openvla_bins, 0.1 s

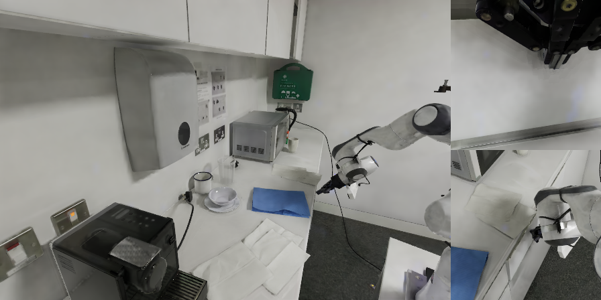R 545 248 1276, -54 57 62, 57 -30 76, 1. Camera 591, -1 -93 -36

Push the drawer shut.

128 128 128 128 128 128 3
